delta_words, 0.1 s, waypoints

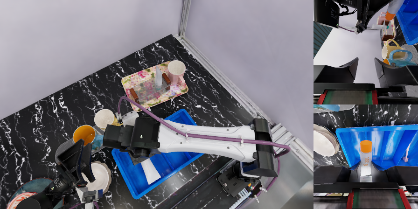R -51 617 90, -16 98 13, 87 8 48, 30. L -227 547 108, 67 -6 74, 7 100 3, 56. Camera 757, 0 91 42, 100 0 0

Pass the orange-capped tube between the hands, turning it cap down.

R right 17 up 24 away 3 tipnear 5 ccw 3 tipleft 6 close 30 L right 52 up 1 away 3 cw 7 open 1
